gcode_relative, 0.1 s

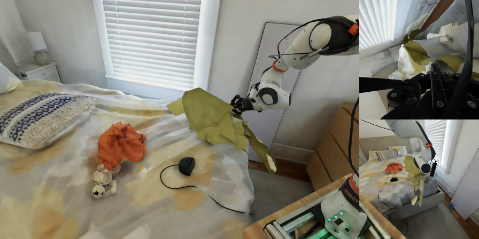R 731 -56 139, 78 43 -46, -52 4 -85, 0. Camera -68 646 712, 75 -35 -56, -40 -91 4

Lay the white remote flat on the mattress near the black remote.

G91 G1 X0.0 Y0.1 Z-0.4
